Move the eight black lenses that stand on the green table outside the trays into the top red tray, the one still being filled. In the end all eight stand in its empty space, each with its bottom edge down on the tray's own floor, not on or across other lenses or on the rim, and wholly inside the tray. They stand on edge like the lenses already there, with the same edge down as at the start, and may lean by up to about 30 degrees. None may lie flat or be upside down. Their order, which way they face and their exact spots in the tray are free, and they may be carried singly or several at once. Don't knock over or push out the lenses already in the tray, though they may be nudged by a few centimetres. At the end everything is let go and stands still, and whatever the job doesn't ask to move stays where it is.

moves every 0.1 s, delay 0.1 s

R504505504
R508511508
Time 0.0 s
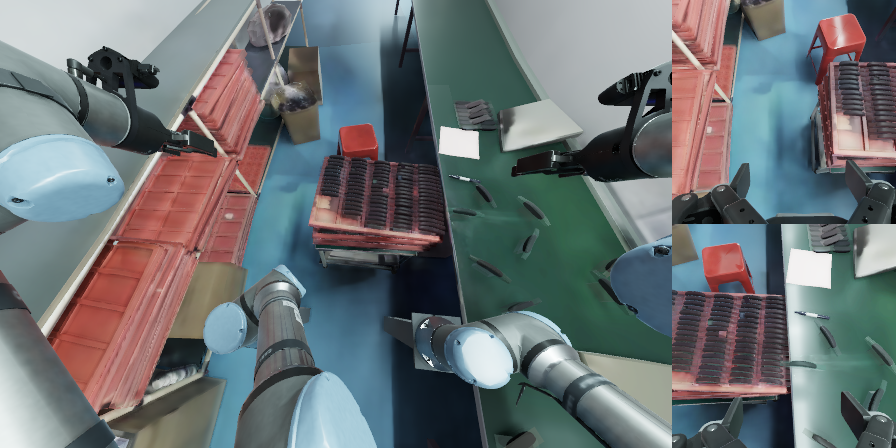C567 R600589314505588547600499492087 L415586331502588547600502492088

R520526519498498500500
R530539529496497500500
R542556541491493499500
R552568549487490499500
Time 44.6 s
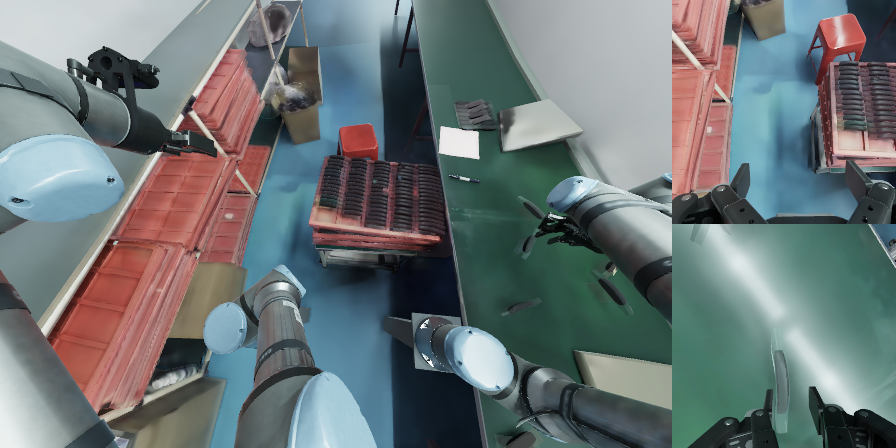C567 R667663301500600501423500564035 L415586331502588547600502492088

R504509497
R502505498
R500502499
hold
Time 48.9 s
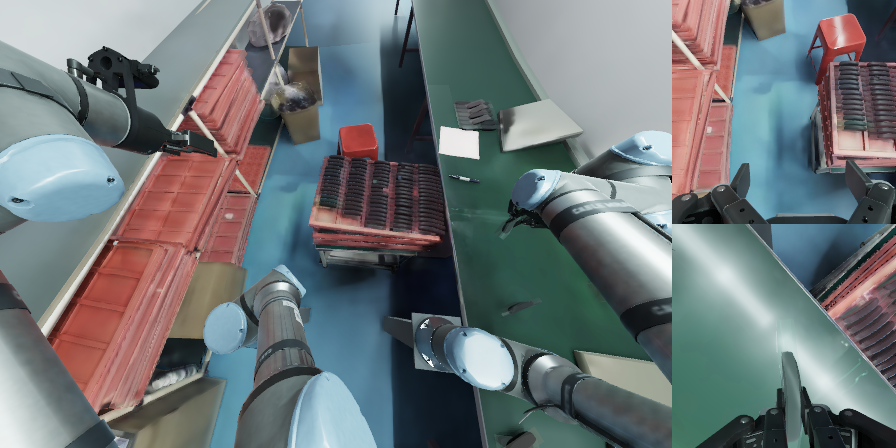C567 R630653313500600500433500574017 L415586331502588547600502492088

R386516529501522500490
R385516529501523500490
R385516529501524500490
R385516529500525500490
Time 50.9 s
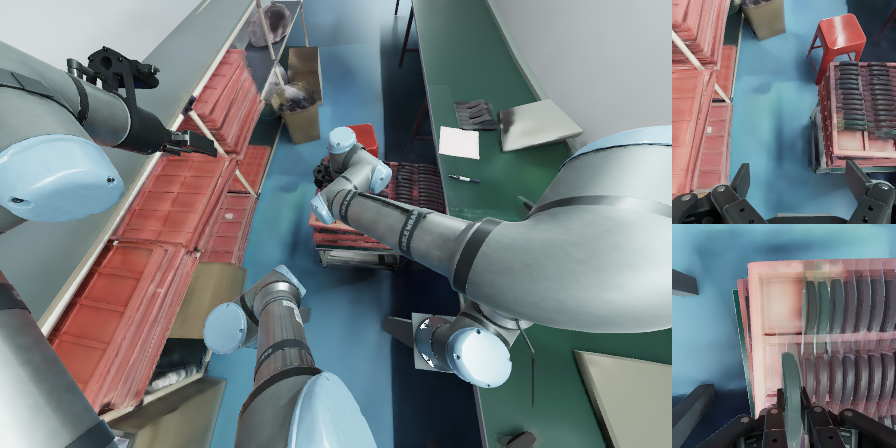C567 R493675349500600500517500599017 L415586331502588547600502492088

R444527514
R461525509
R476518505
R487511503
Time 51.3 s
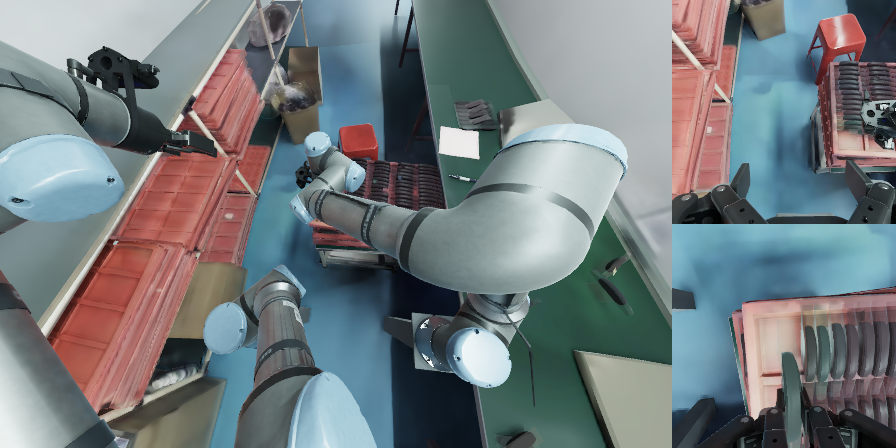C567 R481682352501600500518500598017 L415586331502588547600502492088

R493505501
R496501501
R497500500
R497499500
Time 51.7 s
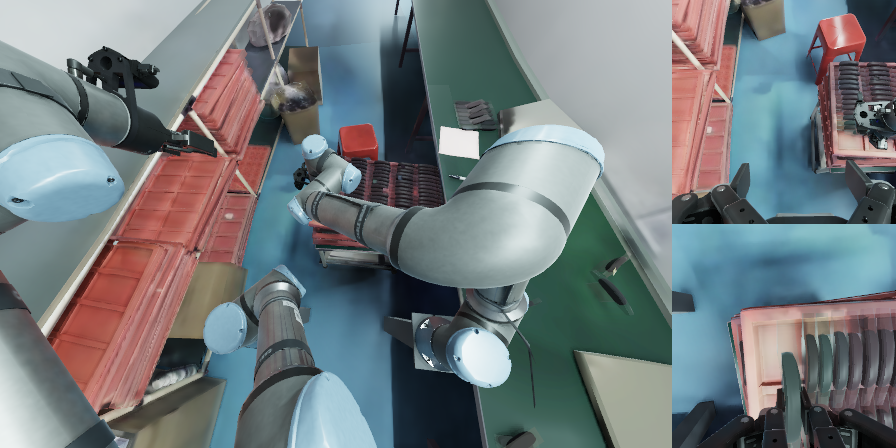C567 R480683353501600500518500598017 L415586331502588547600502492088

R498499500
hold
hold
hold
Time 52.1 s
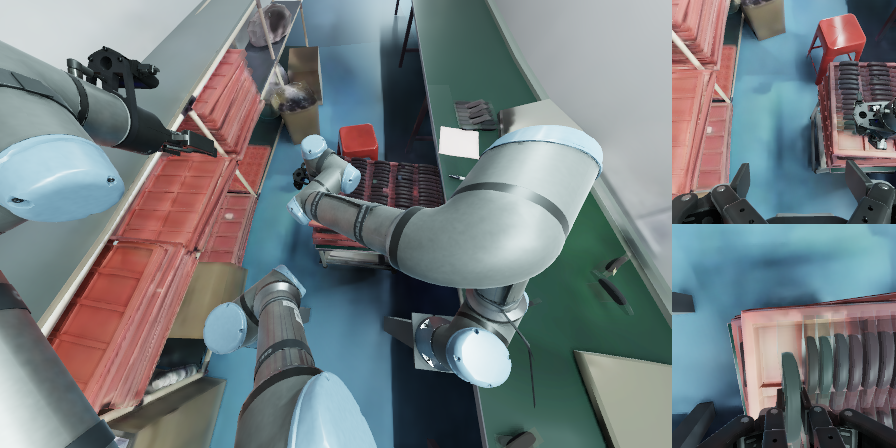C567 R479683353500600500518500598017 L415586331502588547600502492088

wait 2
R501505501502500500490
R501511501503500500490
R501526502510500498490
R502540502516500497490
R502548502514500497490
R502551501511500498490
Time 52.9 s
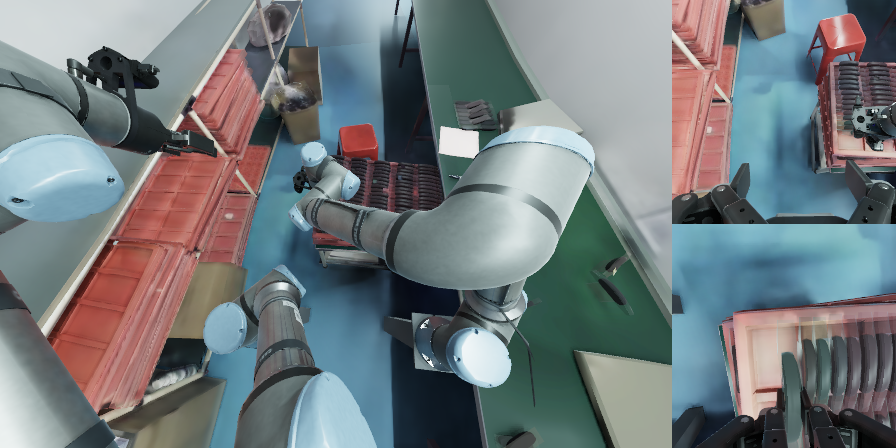C567 R479689354501600509518491598017 L415586331502588547600502492088

R502543500506500499490
R502536500503500499490
R502529502
R502525505
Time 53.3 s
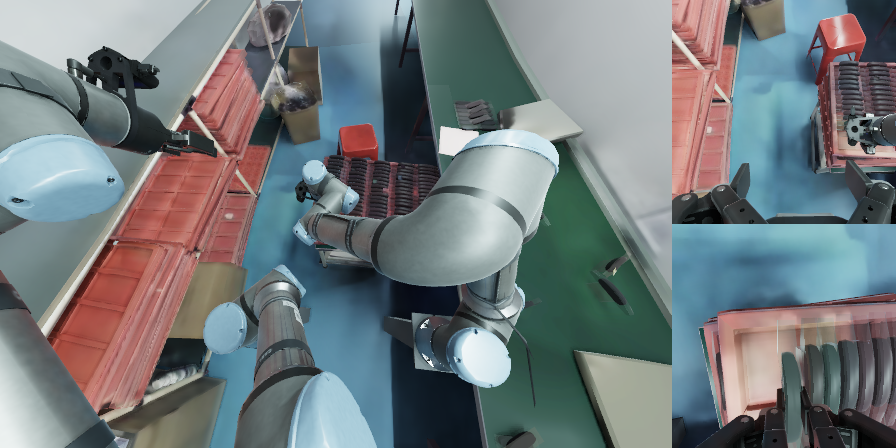C567 R479699354502599515518485597017 L415586331502588547600502492088

R502518505
R502512504
R502507503500500500514
R502504502500500500506
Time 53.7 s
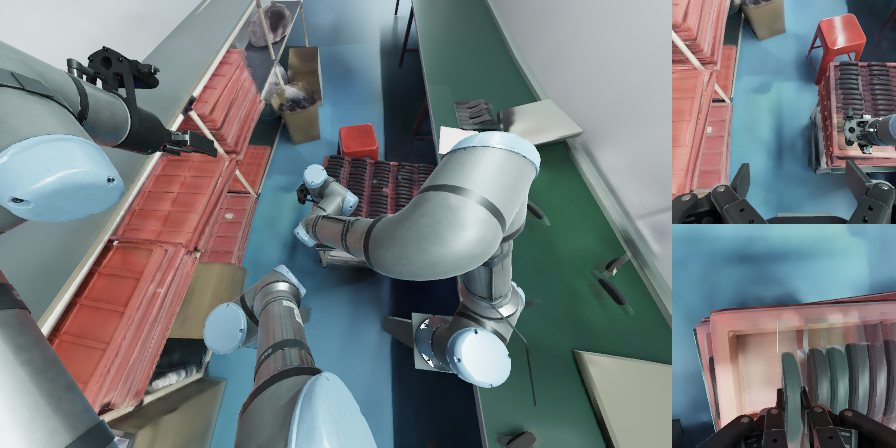C567 R479703355503599515518485597017 L415586331502588547600502492088

R502503501500500500506
R501501500500500500506
hold
hold
